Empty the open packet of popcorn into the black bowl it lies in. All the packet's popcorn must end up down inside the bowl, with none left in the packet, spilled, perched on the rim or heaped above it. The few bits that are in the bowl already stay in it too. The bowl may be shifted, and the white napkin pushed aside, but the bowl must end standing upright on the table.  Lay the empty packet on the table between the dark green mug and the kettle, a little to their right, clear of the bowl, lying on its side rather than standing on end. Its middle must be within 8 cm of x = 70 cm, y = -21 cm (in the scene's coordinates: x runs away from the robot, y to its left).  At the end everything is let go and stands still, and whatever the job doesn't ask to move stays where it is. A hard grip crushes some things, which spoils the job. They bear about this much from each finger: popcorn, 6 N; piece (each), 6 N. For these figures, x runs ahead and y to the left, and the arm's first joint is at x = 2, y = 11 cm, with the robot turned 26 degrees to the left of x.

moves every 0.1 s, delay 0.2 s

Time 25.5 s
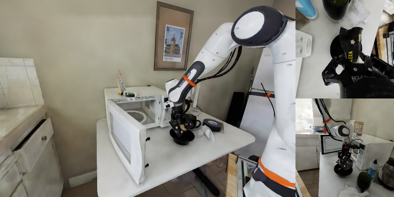C517 R567609431531595494559476423063e596469358

R494490489496501505490
R496490491497500503490
R498491493497500502490
R499493494
R500494494
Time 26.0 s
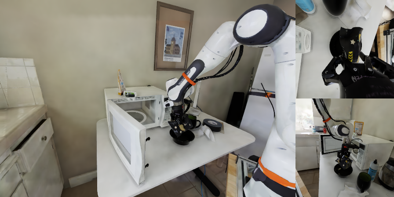C517 R566608430528596492560476423063e597469357

R500494495
R500494495
R500494496
R500495498
R500497499
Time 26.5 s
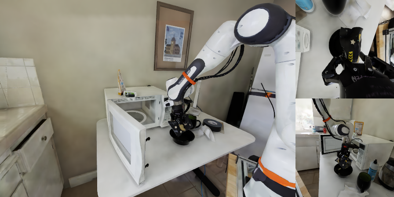C517 R566607429527596490560475424063e597468357

hold
hold
R500502499
hold
hold
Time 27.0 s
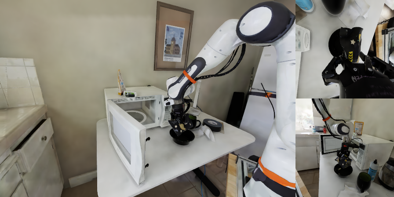C517 R566606428527596490560475424063e598468356

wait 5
R496501500500501501490
R493501499500502501490
R484502497499505503490
R477503495498508505490
R467504494496511507490
R460505494496514508490
